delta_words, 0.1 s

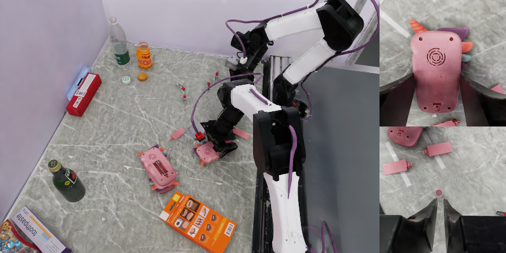R 160 778 709, -53 54 -65, -77 0 63, 12. L 92 830 515, -44 86 -26, -51 0 86, 67. Camera 850, 1 81 59, 100 -1 0

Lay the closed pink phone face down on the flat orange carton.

R right 0 tipaway 0 close 1 L up 14 near 2 cw 1 close 41
